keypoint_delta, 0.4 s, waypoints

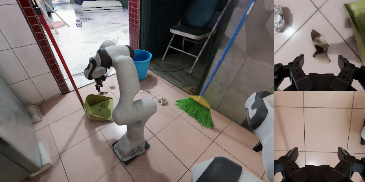R 568 595 317, 3 100 1, -76 3 -64, 85. L -356 845 1019, 0 100 0, -8 0 -100, 73. Camera 917, 0 65 76, 100 0 0

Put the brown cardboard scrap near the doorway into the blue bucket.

L499557501489500506512500493
